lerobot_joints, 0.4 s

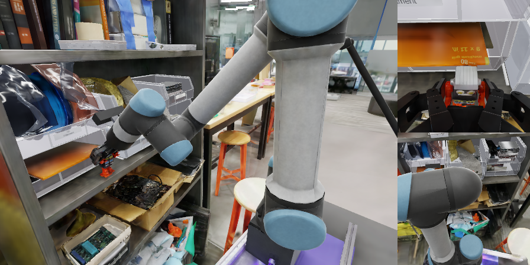R joints -156 -84 132 -184 -96 6, 461 323 455, 69 20 -70, 27 -96 0, 54. Camera -145 532 769, 63 -68 -38, -73 -68 0
{"j1.pos": -156.1, "j2.pos": -83.6, "j3.pos": 132.1, "j4.pos": -184.0, "j5.pos": -95.9, "j6.pos": 6.0, "grip.pos": 64}

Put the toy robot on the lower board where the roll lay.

{"j1.pos": -156.2, "j2.pos": -82.0, "j3.pos": 131.4, "j4.pos": -184.9, "j5.pos": -95.8, "j6.pos": 5.9, "grip.pos": 89}
